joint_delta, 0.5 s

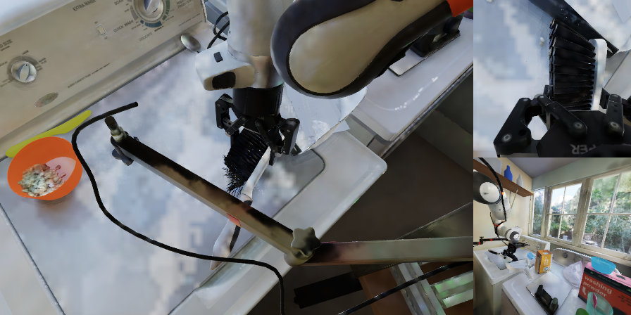R joints 13 26 39 -122 -4 136 -80, 459 -304 41, 7 25 -97, -69 71 13, 72. Camera 566 -62 533, -13 -44 -89, -96 28 0

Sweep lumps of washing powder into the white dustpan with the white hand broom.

R503514497508494504501460
